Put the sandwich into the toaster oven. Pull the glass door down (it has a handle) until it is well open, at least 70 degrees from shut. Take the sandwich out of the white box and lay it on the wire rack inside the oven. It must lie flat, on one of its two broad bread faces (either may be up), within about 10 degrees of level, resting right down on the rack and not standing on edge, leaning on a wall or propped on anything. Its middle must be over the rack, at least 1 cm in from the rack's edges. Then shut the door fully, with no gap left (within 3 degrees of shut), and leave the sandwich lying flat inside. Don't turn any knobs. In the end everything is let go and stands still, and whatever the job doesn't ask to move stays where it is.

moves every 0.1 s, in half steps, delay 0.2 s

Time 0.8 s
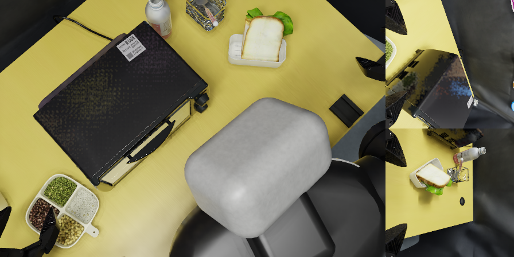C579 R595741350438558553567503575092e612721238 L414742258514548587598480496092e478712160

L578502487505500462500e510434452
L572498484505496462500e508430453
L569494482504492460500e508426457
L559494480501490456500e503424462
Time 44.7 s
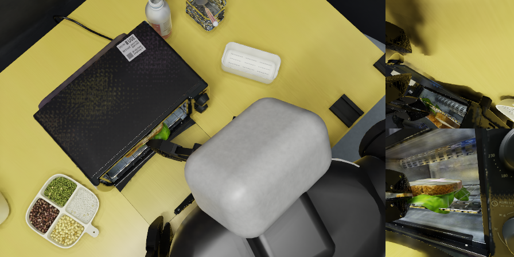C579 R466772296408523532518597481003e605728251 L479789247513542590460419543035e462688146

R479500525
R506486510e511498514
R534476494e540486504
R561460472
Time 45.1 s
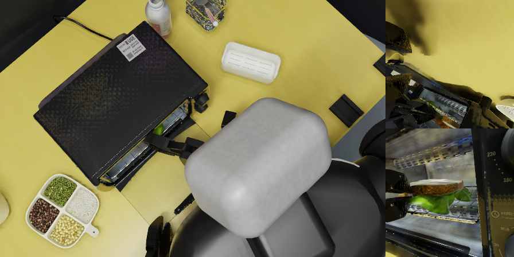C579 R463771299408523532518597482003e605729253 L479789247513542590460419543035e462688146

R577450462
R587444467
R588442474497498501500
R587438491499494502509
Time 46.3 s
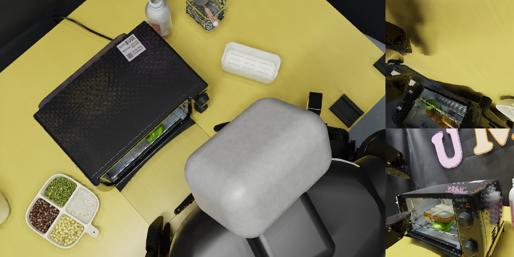C579 R510739296404520519517597482072e647686275 L479789247513542590460419543035e462688146

R499496502502500501509
hold
hold
hold
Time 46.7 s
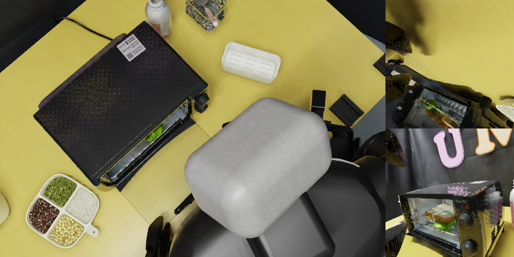C579 R510739295404520519517597482092e648684277 L479789247513542590460419543035e462688146

hold
L497492505
L494484508
L488466516
L482456523
L482442523
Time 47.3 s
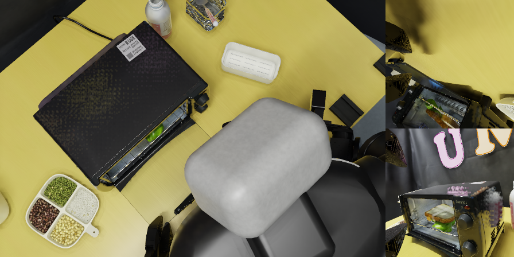C579 R510739295404520519517597483092e648684277 L478787248513543589460420544035e461686145

L482434523
L477426529
L473424532505498503500
L473426533505498503500
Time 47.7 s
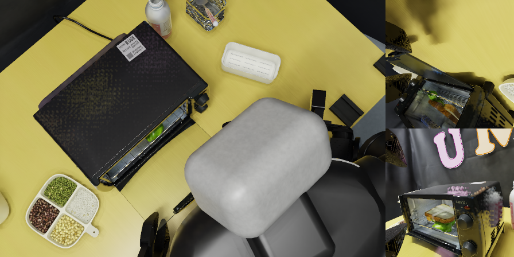C579 R510739295404520519517597483092e648684277 L476778250514544589460421545035e459679143

L472430535
L467434540505500503505
L466434543507500504505
L464440542507498504507
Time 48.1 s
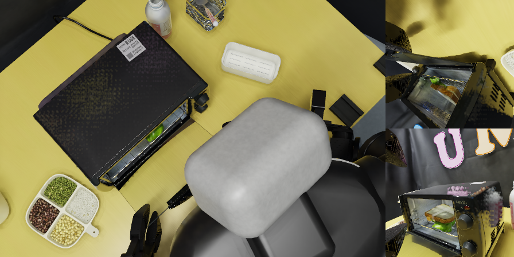C579 R510739295404520519517597483092e648684277 L471765256513543589460420545036e457672142

L464446542509498504505
L466454541508500506505
L467460540508500506500
L472466535508500506500
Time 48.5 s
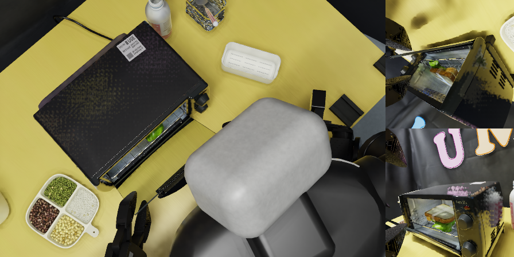C579 R510739295404520519517597483092e648684277 L465757262512541590461418542043e455669142

L476472531506500505500
L481478524505500503500
L481480524507498504500
L481480524507500504500
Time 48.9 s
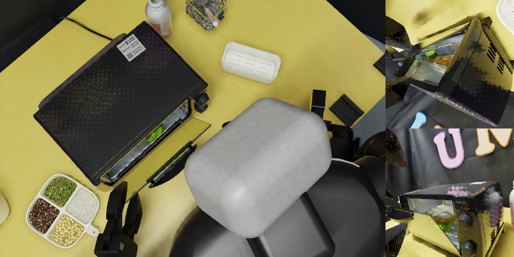C579 R510739295404520519517597483092e648684277 L460752267511539591463416540046e453670143

L484482523
L485484522
L486484520505500503500
L486484520505498504500
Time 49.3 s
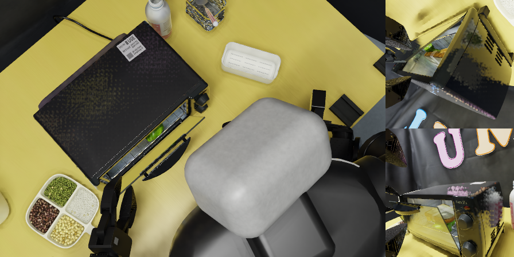C579 R510739295404520519517597483092e648684277 L458750270511538592464415539046e451672144

L489488514
L491488514504500502505
L490488515504500502505
L488488516
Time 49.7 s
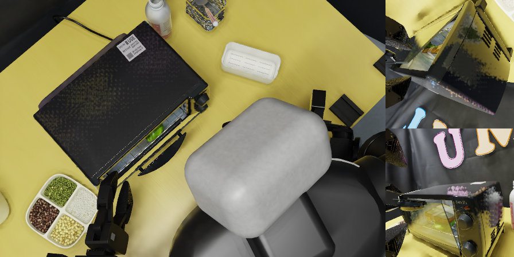C579 R510739295404520519517597483092e648684277 L456749272510537592465414538046e451673144

L489490514505500503500
L492490512
L493492510
L493494510
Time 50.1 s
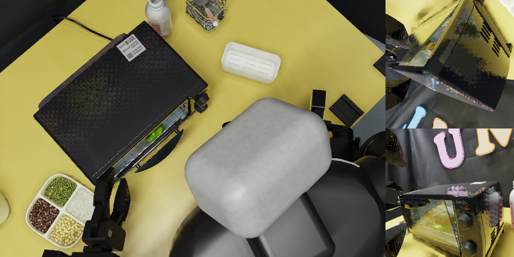C579 R510739295404520519517597483092e648684277 L454748274510536593466413537050e450674145

L492494512
L490492511
L491492509
L491492509
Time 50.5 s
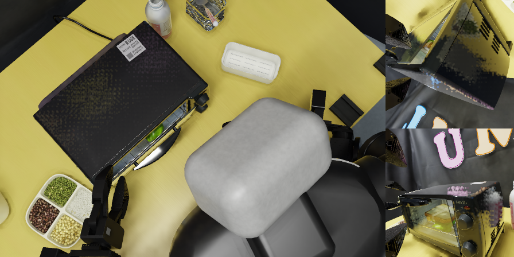C579 R510739295404520519517597483092e648684277 L453748275510535593466413537050e449675145

L493494510504500502500
L493494510
L493494510
L493494510
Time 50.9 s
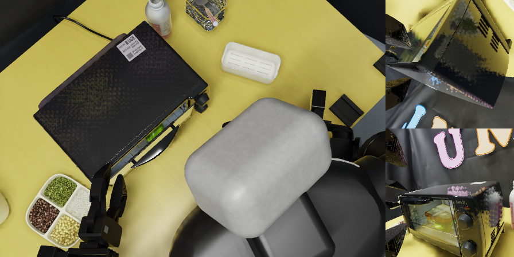C579 R510739295404520519517597483092e648684277 L452748276510535593467413536050e448675146

L494494508
L494494508504498502500
L491494509
L492494507
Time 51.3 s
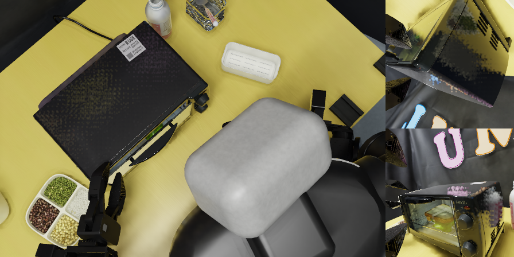C579 R510739295404520519517597483092e648684277 L452748277510534593467412536050e447676146

L495494506
L497494505
L497494505
L498496504
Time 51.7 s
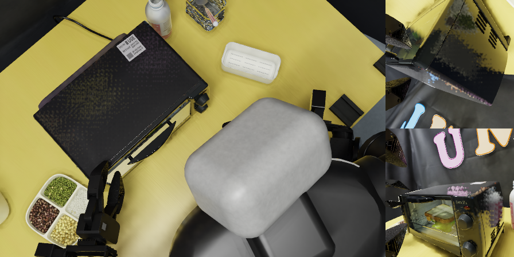C579 R510739295404520519517597483092e648684277 L451748278509534594467412535050e447677146

L498496504
L498496504
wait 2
L506488487
L514478476
L525468459
